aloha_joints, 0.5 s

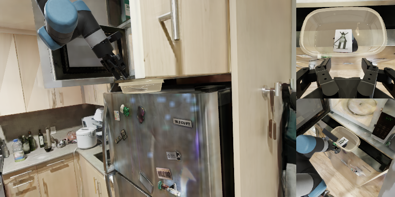R joints -189 -58 128 -192 -84 -6, 592 66 5, 54 1 -84, -1 -100 -2, 62. Camera 228 -558 -29, 62 78 -10, 77 -63 -8
[-3.298, -1.020, 2.235, -3.354, -1.472, -0.107, 0.73]

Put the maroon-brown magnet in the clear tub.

[-3.386, -0.439, 2.242, -4.431, -1.322, 0.020, 0.73]
